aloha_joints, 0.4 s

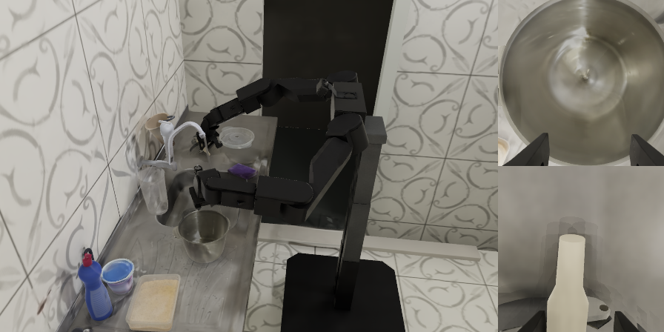R joints -76 16 112 -31 39 43 -32, 647 -282 47, 27 -9 -96, 63 77 11, 35. L joints 68 -62 -61 65 84 -60 -77, 477 416 252, 18 -32 -93, -87 -50 0, 43. Camera 161 1562 1226, 11 -82 -56, -99 -14 0
[1.187, -1.080, -1.056, 1.137, 1.472, -1.043, -1.350, 0.43, -1.320, 0.279, 1.952, -0.540, 0.675, 0.743, -0.558, 0.35]

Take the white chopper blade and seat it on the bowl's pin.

[1.187, -1.080, -1.056, 1.137, 1.472, -1.043, -1.350, 0.45, -1.302, 0.279, 1.960, -0.535, 0.679, 0.742, -0.559, 0.36]
